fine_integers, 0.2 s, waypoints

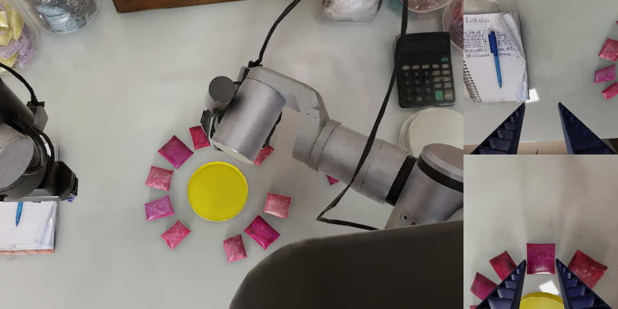R 434 5 19, 29 6 -95, -35 -92 -17, 44. L 330 312 122, 0 0 -100, -11 -99 0, 51. Camera 132 44 919, 28 -4 -96, -13 -99 0
43398,533,1863,-29351,5792,-4225,4403,33040,31224,12205,31370,-1698,44,5061

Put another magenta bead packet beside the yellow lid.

43194,247,3684,-29364,5754,-4195,6840,33028,31200,12198,31388,-1737,-19,5174
